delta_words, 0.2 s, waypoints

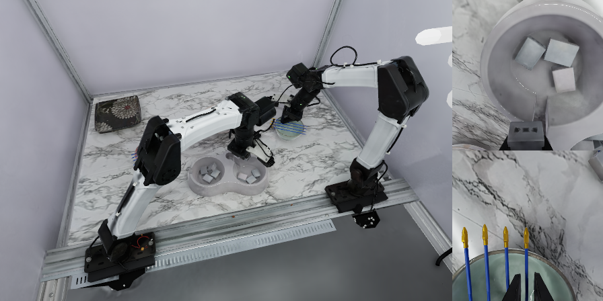R 237 696 682, -33 94 10, 31 0 95, 11. L 66 668 488, 7 99 12, -60 14 -79, 23. Camera 768, 0 80 60, 100 0 0

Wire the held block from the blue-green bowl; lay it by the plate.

R right 0 tipaway 0 close 1 L right 3 near 5 tipnear 1 cw 1 close 13
